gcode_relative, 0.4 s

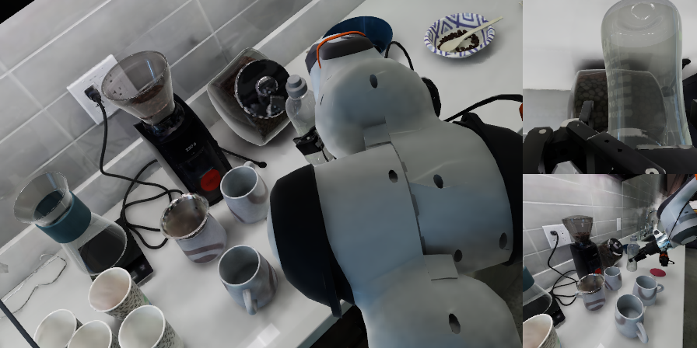R 667 316 88, 36 75 -56, -90 44 1, 88. Camera -1 -1 846, 54 39 -75, 23 -92 -31

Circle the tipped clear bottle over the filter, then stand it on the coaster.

G91 G1 X0.2 Y-0.3 Z0.2 A0.0 B0.0 C0.0 S87.9
